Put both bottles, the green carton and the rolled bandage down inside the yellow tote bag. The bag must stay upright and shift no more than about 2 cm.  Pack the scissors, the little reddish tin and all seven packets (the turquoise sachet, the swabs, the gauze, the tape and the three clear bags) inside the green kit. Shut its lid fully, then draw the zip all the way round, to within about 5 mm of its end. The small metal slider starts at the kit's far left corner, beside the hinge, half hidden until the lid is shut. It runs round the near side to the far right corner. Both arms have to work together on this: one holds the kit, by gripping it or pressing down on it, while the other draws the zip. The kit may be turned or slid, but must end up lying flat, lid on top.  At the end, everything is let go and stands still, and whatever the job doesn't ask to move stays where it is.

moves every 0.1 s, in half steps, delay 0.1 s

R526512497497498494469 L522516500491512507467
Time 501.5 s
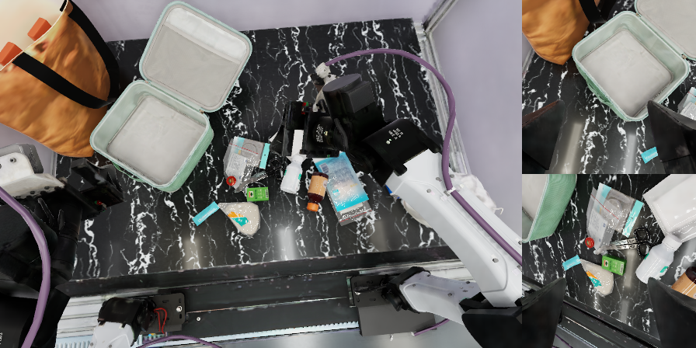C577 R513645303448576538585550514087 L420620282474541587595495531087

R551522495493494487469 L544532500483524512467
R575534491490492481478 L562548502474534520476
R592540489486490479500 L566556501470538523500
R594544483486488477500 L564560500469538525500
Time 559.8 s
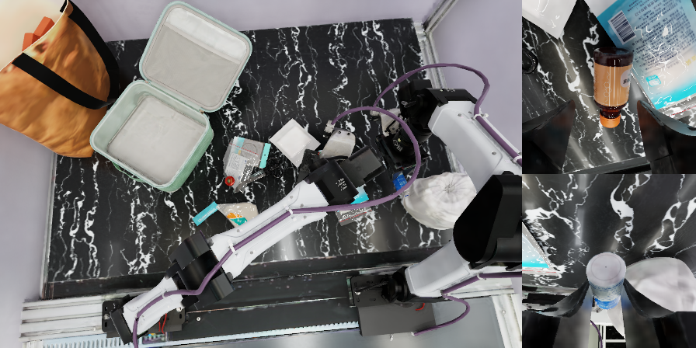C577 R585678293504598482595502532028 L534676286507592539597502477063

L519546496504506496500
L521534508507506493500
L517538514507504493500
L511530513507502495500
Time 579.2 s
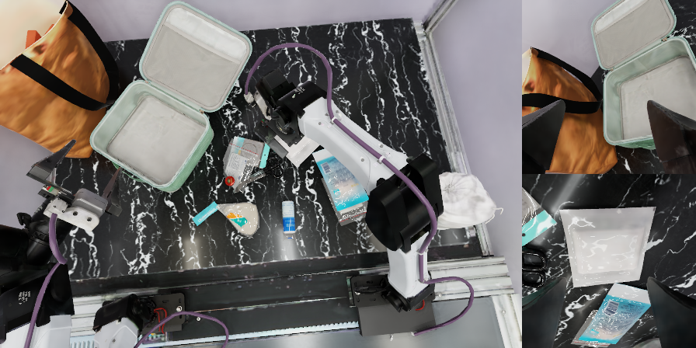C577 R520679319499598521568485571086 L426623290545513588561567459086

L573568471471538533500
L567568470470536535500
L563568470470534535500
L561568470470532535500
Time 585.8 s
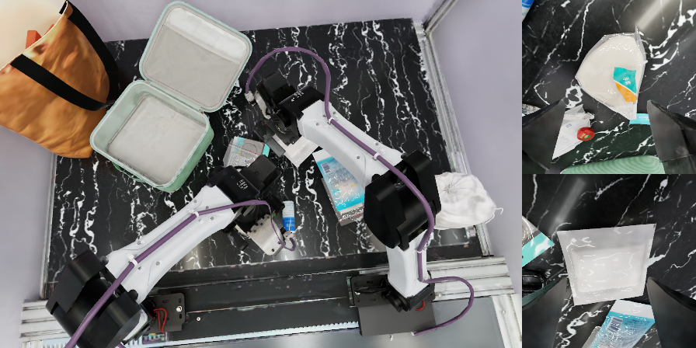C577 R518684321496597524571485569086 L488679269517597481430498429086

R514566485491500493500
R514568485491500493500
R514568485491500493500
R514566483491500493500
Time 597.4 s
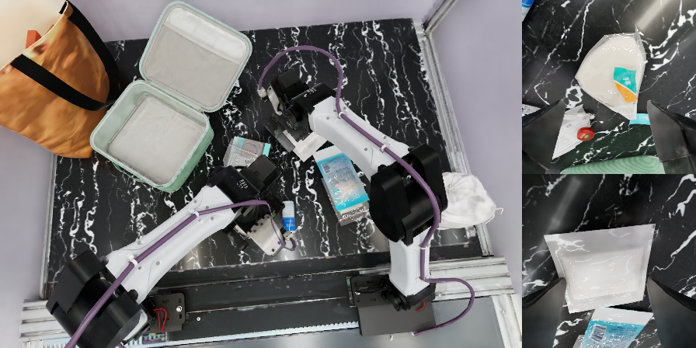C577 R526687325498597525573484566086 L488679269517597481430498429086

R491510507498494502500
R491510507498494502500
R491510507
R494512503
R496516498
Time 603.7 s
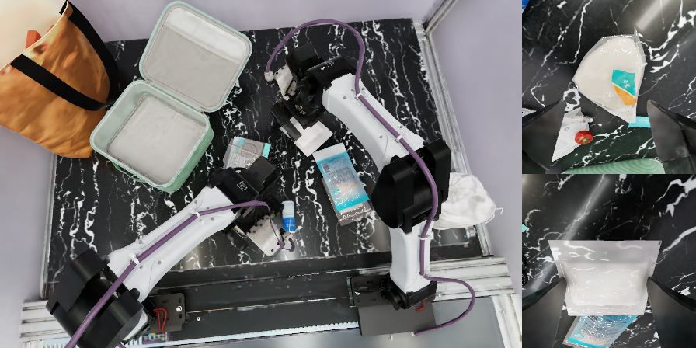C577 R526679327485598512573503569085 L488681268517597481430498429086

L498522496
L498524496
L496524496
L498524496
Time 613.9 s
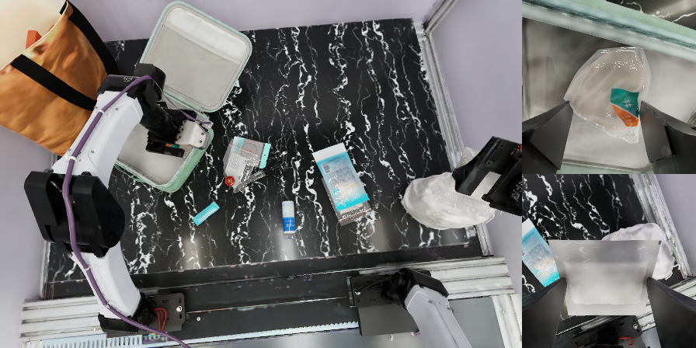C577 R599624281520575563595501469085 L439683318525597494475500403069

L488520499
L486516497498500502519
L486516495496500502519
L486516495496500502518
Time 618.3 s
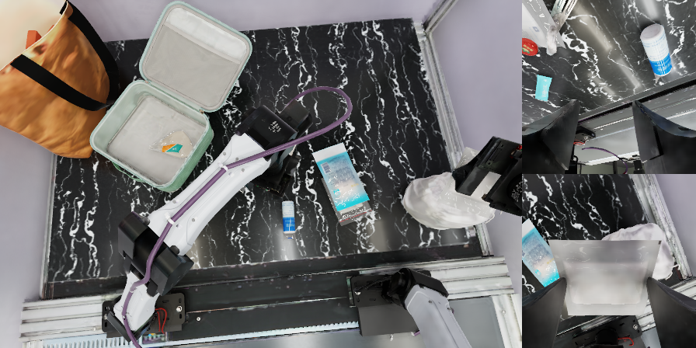C577 R599624281520575563595501469085 L501664280504600494591494460056

L550532483506452505500
L546532486508454505500
L546532486508456505500
L535524491508466503500
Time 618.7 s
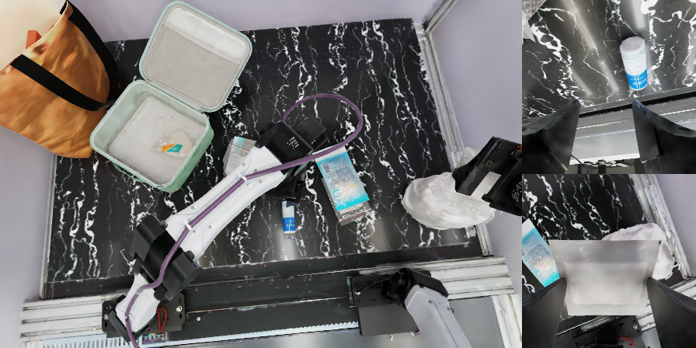C577 R599624281520575563595501469085 L508669276501600495598498480056

L535522489506472503500
L529518493506474503500
L529516495506476503500
L526516497506478501500
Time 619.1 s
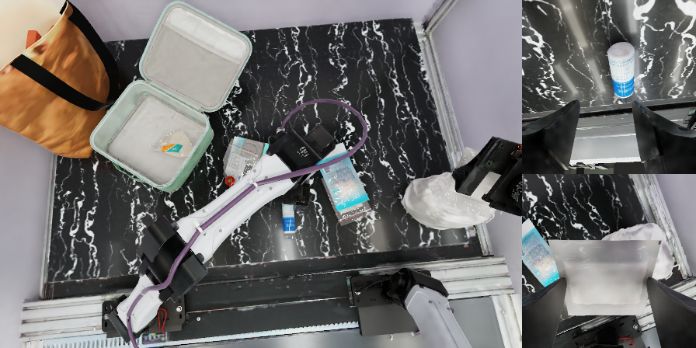C577 R599624281520575563595501469085 L511672273499600495600500491056

L527512495506482501500
L527510495508482501500
L525512494506482501500
L522512496506484501500
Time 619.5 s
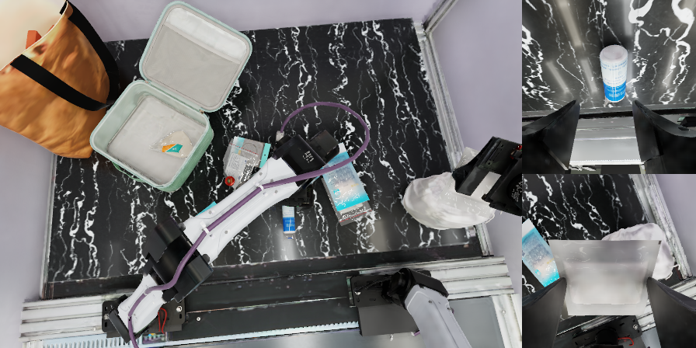C577 R599624281520575563595501469085 L514674272499600496600501498056

L516510498506488501500
L512506501506490501500
L508504501506492501500
L508502501506494501500
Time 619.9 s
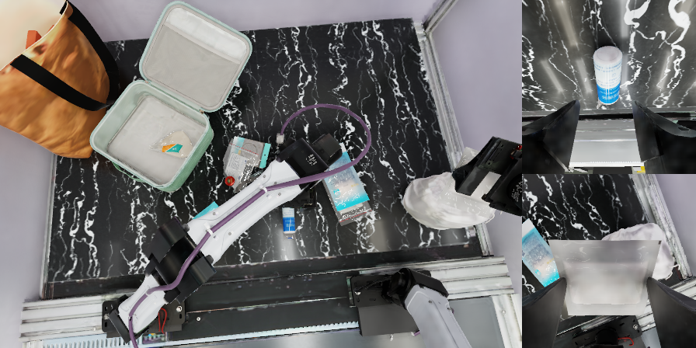C577 R599624281520575563595501469085 L516675272499600496600501503056

L508502501504496500500
L508502501
L506500501
L506500501
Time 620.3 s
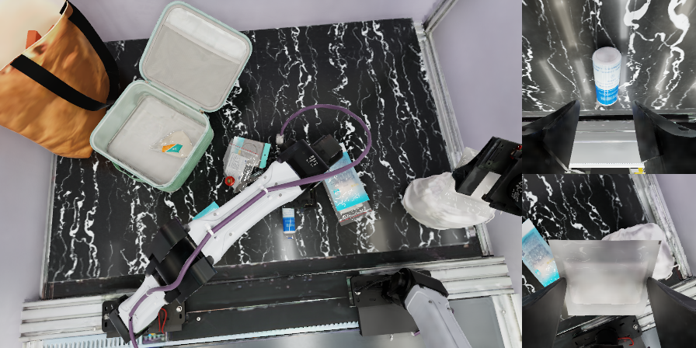C577 R599624281520575563595501469085 L516675272499600497600502504056

hold
hold
hold
hold
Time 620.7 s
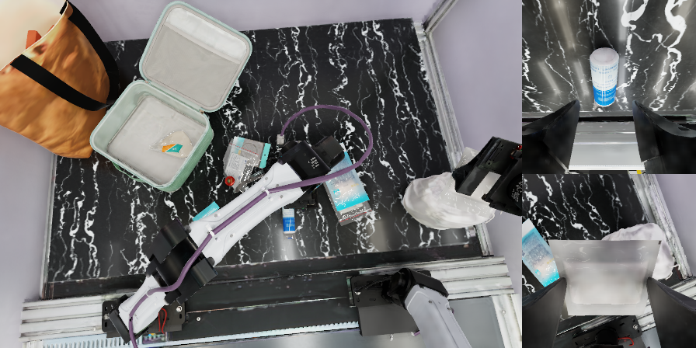C577 R599624281520575563595501469085 L517676272499600498600502505056

L500524498
L501548494
L499558494
L504552496
L510544505
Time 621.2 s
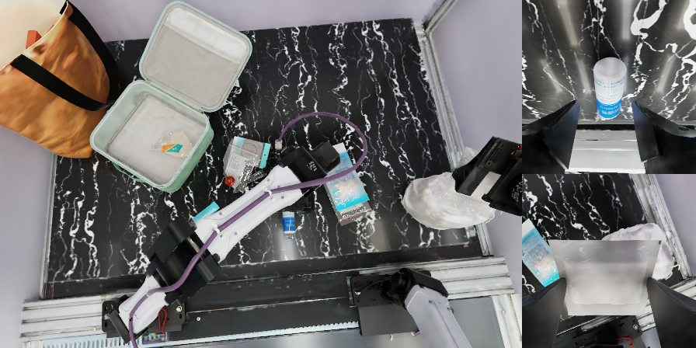C577 R599624281520575563595501469085 L515681270497600497600504505056

L510544505
L506534503
L506522503
L506508503
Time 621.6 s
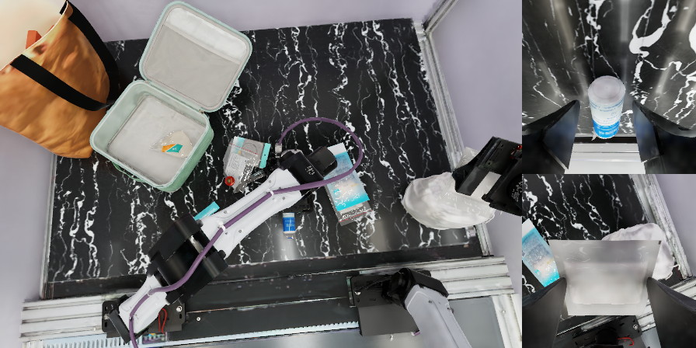C577 R599624281520575563595501469085 L516688271498600498600502505056

L504502500
L502502500500502500460
L500502498500502500460
L500502498500502500460
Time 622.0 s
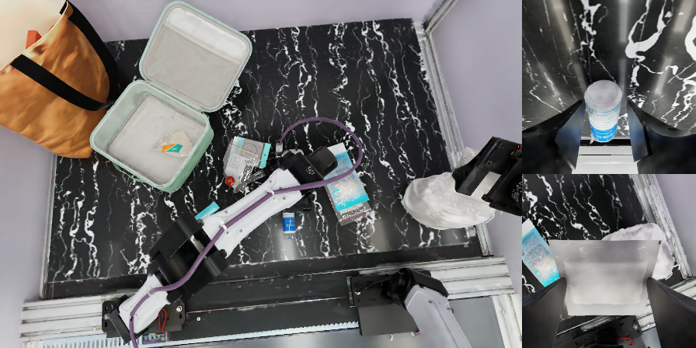C577 R599624281520575563595501469085 L517688271499600498600501505036

L500502500500502500473
L498502500500502500473
L498502500500500502473
L498486500
L498470500
L498442500
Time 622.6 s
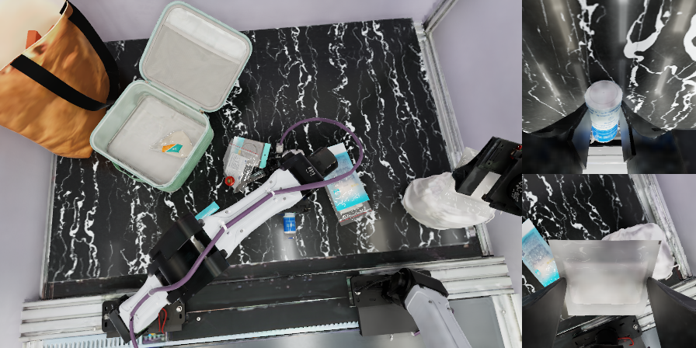C577 R599624281520575563595501469085 L517688271499600499600501505028

L500420502
L498430498
L493450493
L487470491
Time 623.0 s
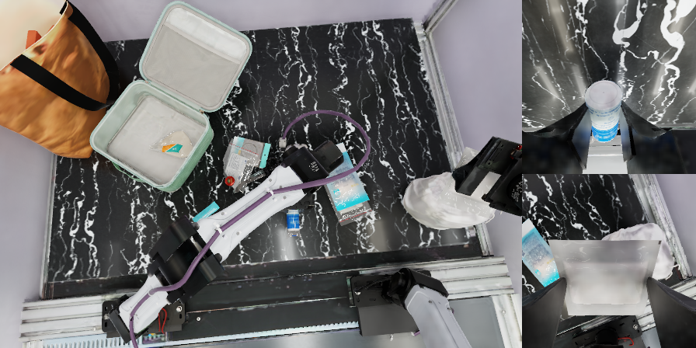C577 R599624281520575563595501469085 L518682272500600500600500505028

L489476491
L494476495
L496476496
L498476498
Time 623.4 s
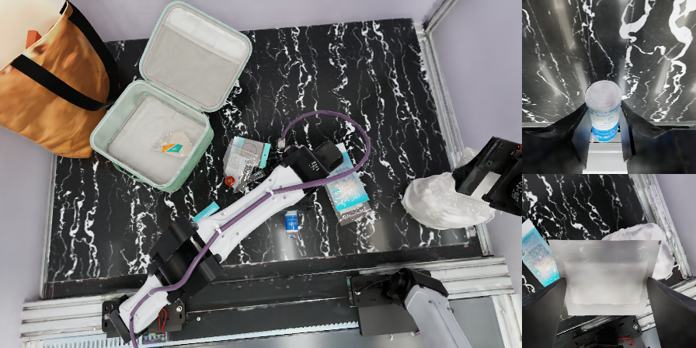C577 R599624281520575563595501469085 L517681271498600498600502505027

L500478500
L502482502
L502486502
L504486502
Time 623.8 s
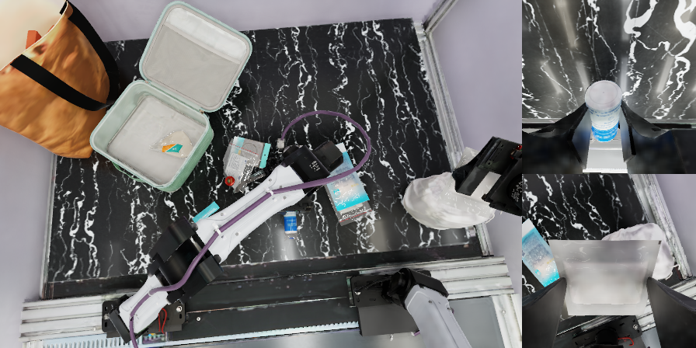C577 R599624281520575563595501469085 L516680271497600497600503505027

L504486504
L504490504
L502496502
hold
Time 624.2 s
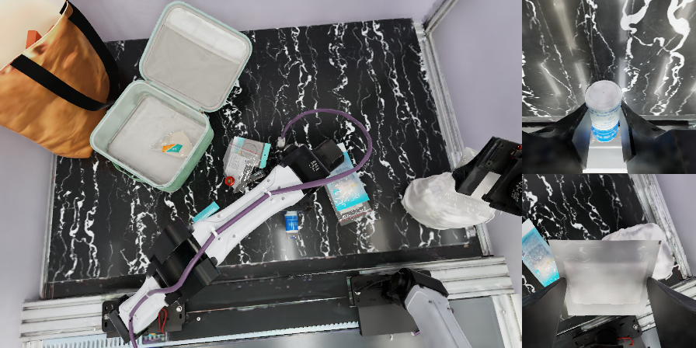C577 R599624281520575563595501469085 L517678271498600499600502505027

L500504500
L500504500
L473484511510500501490
L444464523520498502490
L420446532528496503490
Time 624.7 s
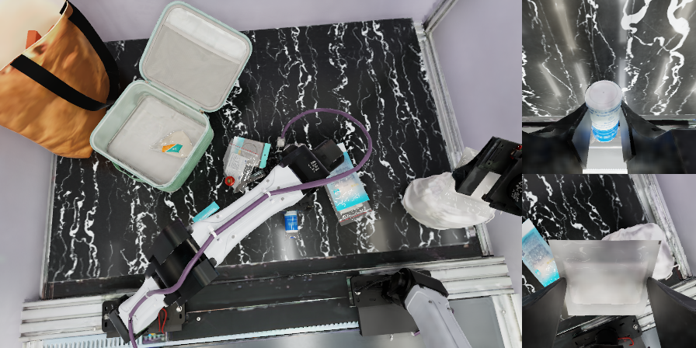C577 R599624281520575563595501469085 L517678271498600499600502505027

L415432548536494500490
L414436562538494500490
L412450562538494504490
L412458558536496506490
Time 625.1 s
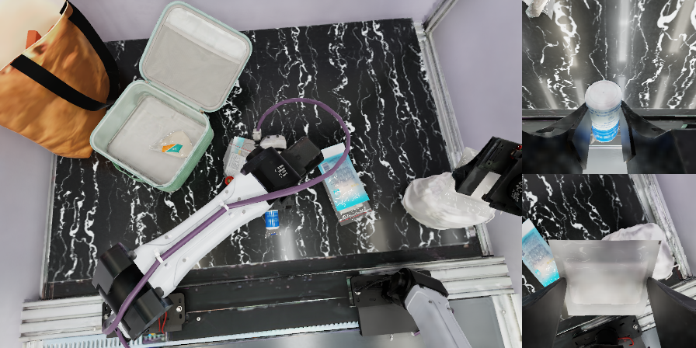C577 R599624281520575563595501469085 L502664274498599515600501508027

L412460556535496508490
L412456558537498508490
L412452560540496506490
L412452560539496508490
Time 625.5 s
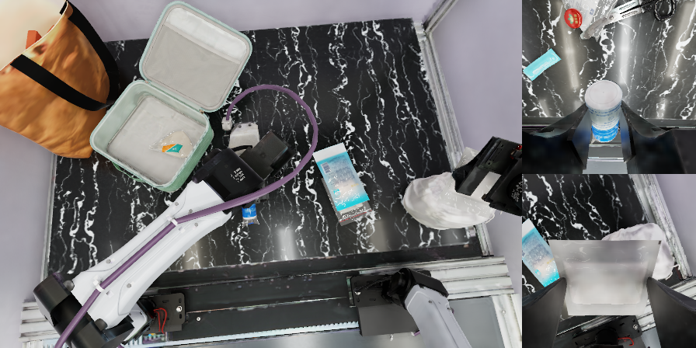C577 R599624281520575563595501469085 L489655279495595530599501512027

L412452560537496508490
L414452562537496508490
L412452562537496508490
L412452562537496510490
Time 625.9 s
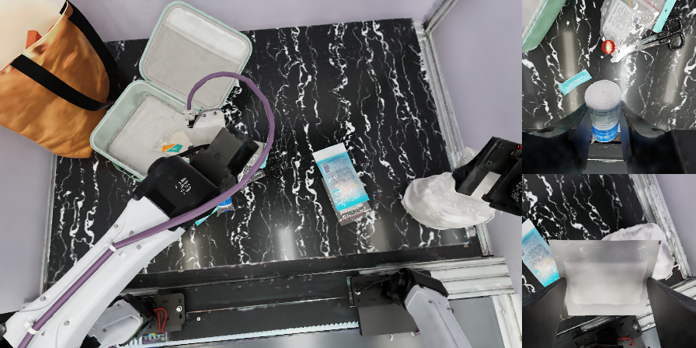C577 R599624281520575563595501469085 L475645285493588546599500515027

L414448562537498510490
L415448564539498510490
L415448564537498510490
L415448564539496510490
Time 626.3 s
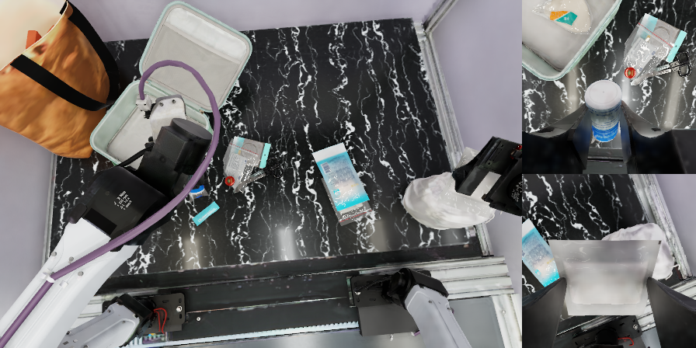C577 R599624281520575563595501469085 L461635290490579560598499518027

L417444566539496508490
L417444566539496508490
L417440568539498508490
L419440570539498508490
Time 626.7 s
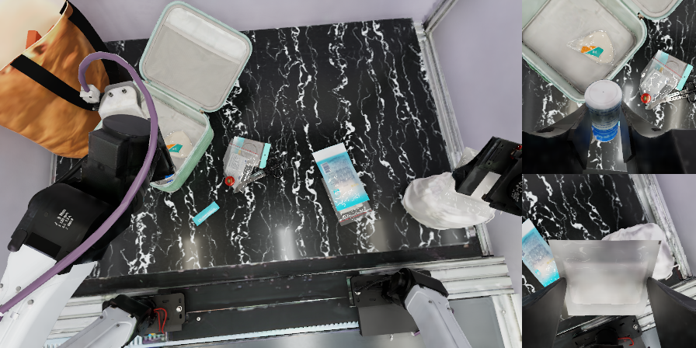C577 R599624281520575563595501469085 L447626295485568572598498522027

L423438571539500508490
L427438569540502506490
L429436569540504506490
L427434569540504506490
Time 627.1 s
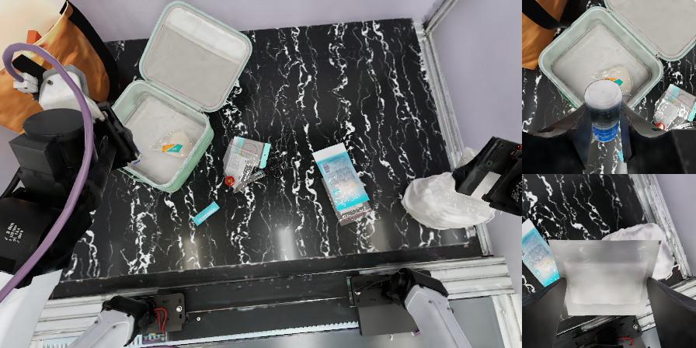C577 R599624281520575563595501469085 L432617301479555581597498526027

L427430571542504506490
L429428571542504506490
L429426571544506506490
L427424571544506506490
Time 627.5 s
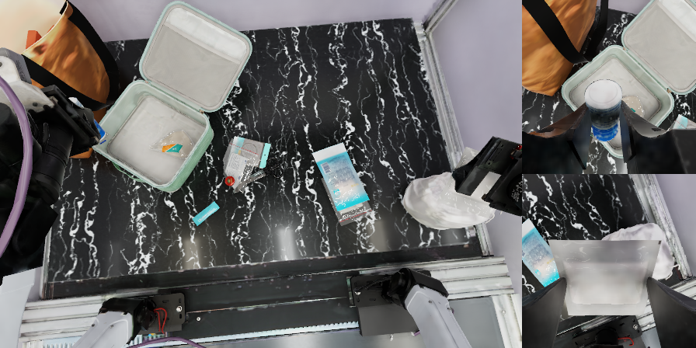C577 R599624281520575563595501469085 L419608306475541588595495530028

L425420571546506507490
L424420573546506507490
L424418575545506509490
L424418577545506509490
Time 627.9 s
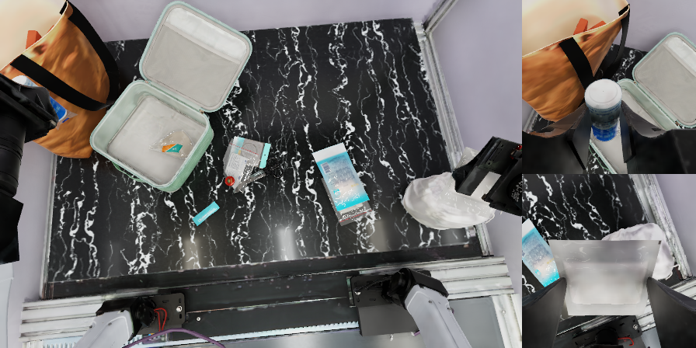C577 R599624281520575563595501469085 L405598311471526592594491532028

L422410575547506509490
L441420587539508510490
L458436598531510509490
L475458608521510508490
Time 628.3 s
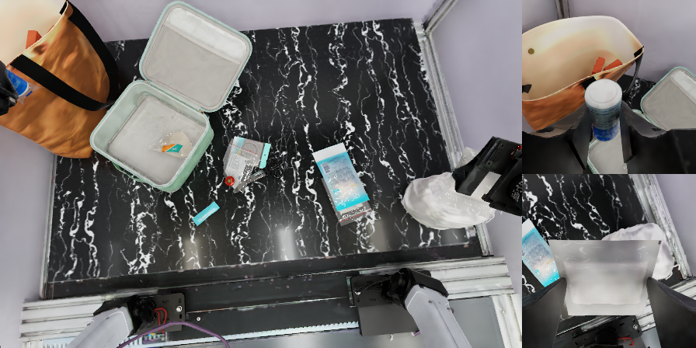C577 R599624281520575563595501469085 L394591319469512594594488532028

L477476610516508506490
L473484606514506505490
L474482604514506505490
L474482602514506505490
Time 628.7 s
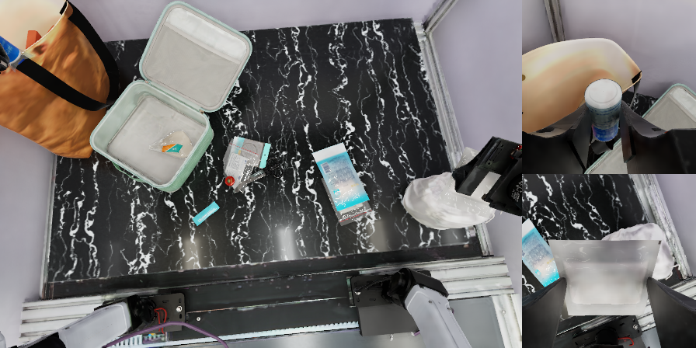C577 R599624281520575563595501469085 L390589332470510595594488531028

L474484602514506505490
L474488602512506505490
L474494602510506503490
L477512594508506503490
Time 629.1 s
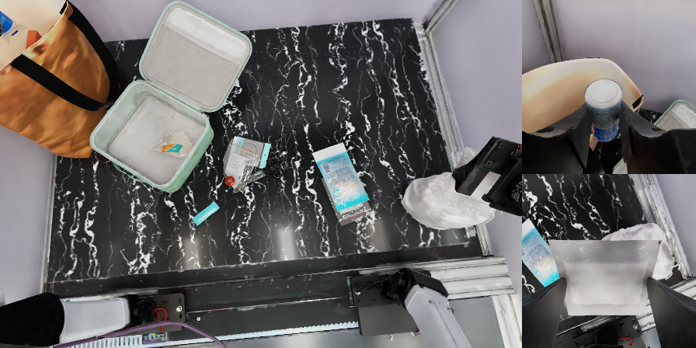C577 R599624281520575563595501469085 L386586345471507595595488530028

L480534582504506502490
L481554574
L481554574504506502490
L480548576508506503490
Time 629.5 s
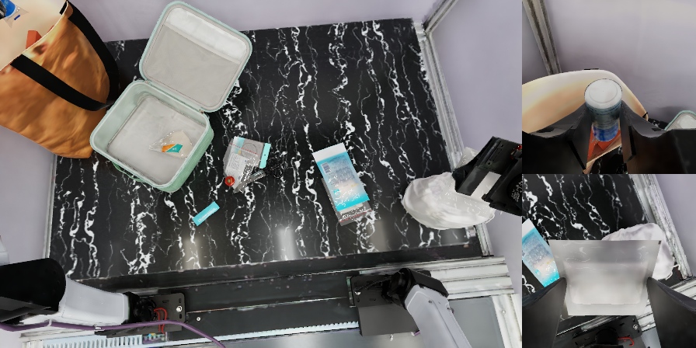C577 R599624281520575563595501469085 L384591354471508595595488530028

L480540576510504503490
L480532576514504505490
L480528576514504505490
L481528572514504505490
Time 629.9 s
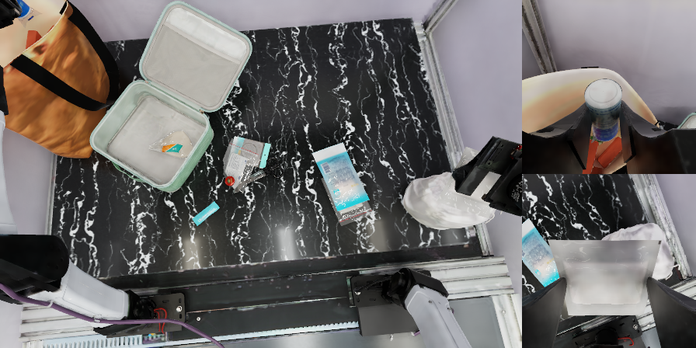C577 R599624281520575563595501469085 L381599362471510595595488530028

L483526567514504505490
L484524559514504505490
L488514545514504505490
L490506541514504505490
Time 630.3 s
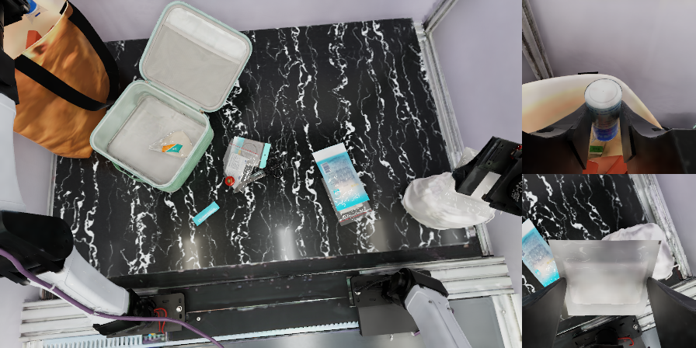C577 R599624281520575563595501469085 L380604369471510595595488530028

L490504539514504505490
L490504539514504505490
L490514539512504505490
L490520539510504503490
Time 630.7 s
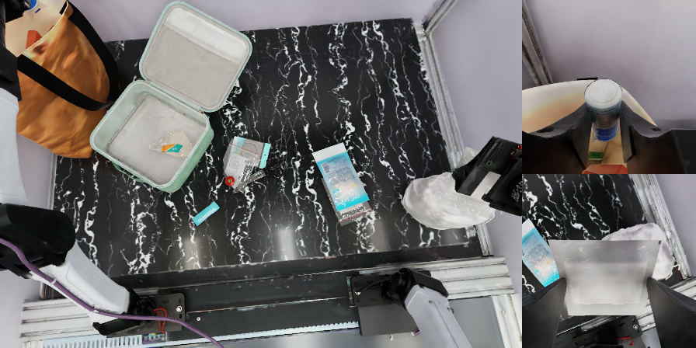C577 R599624281520575563595501469085 L379604371471509595595488530028

L490518541510504503490
L490514537510504503490
L493512531510504503490
L495514526508504503490
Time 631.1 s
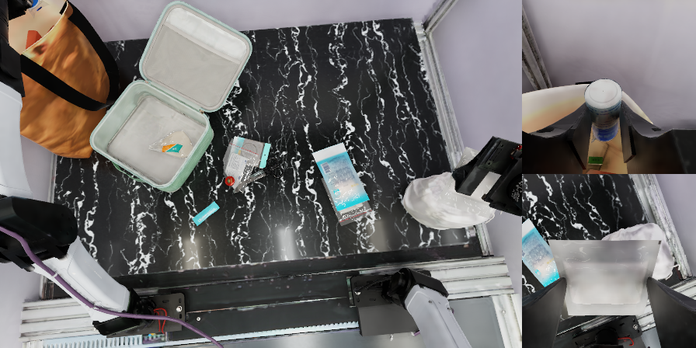C577 R599624281520575563595501469085 L378606374471508595595488530028

L496512524508504503490
L496512524508504503490
L494512523508504503514
L494512523508504503514
L496510522508504503513
